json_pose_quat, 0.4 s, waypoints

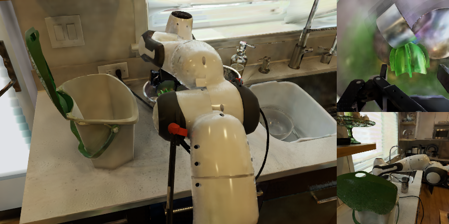R 806 -21 50, 15 12 -98, -3 99 12, 70. Camera -165 145 770, 75 -14 -64, -17 -98 1
{"arm": {"position": [0.806, -0.021, 0.050], "rotation": [0.074, -0.013, 0.995, 0.061], "gripper": 0.070}}

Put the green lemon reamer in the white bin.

{"arm": {"position": [0.808, -0.018, 0.037], "rotation": [0.084, -0.005, 0.995, 0.056]}}
